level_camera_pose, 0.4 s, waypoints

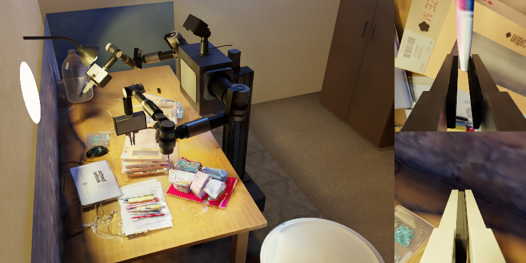R -653 1028 1922, -64 57 -51, -68 -10 73, 0. L -329 1118 1535, 0 100 2, 91 -1 41, 6. Base. Head 9 52. Camera 1300, 0 56 83, 100 0 0
R337757730436557449432490573000 L418780634500600502591499541006 B500500500 E500500

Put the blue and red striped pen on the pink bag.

R337757731436557449432490573000 L416781657500600500599500512000 B500500499 E499500
